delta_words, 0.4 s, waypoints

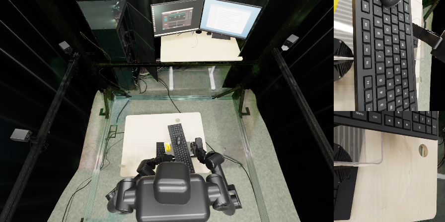R 210 1248 291, -19 79 58, 98 9 20, 3. L 39 1242 167, 67 72 20, 20 9 -98, 3. Camera 1328, -1 89 45, 100 2 0

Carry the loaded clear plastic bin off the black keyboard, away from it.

R left 1 up 6 away 4 tipaway 1 close 3 L right 2 up 4 away 2 tipaway 1 tipright 1 close 3
